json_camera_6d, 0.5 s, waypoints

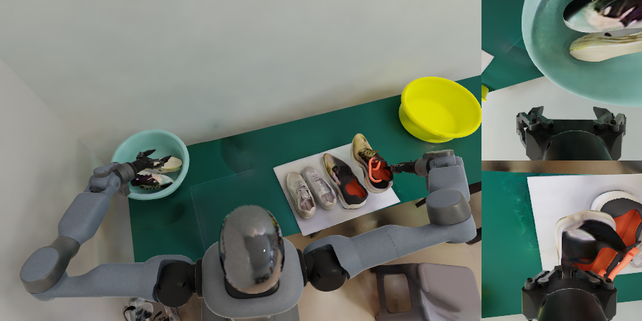R 669 32 1297, -24 3 97, -95 21 -24, 14. L -346 -33 1259, 51 -40 76, -86 -29 43, 93. Camera 1331, -2 -46 -89
{"right": {"position": [0.669, 0.032, 1.297], "rotation": [0.211, 0.977, 0.024, -0.948, 0.211, -0.237], "gripper": 0.014}, "left": {"position": [-0.346, -0.033, 1.259], "rotation": [-0.048, 0.870, 0.490, -0.856, -0.288, 0.428], "gripper": 0.093}}

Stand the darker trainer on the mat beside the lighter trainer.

{"right": {"position": [0.679, 0.039, 1.297], "rotation": [0.222, 0.975, 0.028, -0.946, 0.222, -0.235], "gripper": 0.000}, "left": {"position": [-0.346, -0.033, 1.259], "rotation": [-0.047, 0.870, 0.491, -0.857, -0.288, 0.427], "gripper": 0.093}}
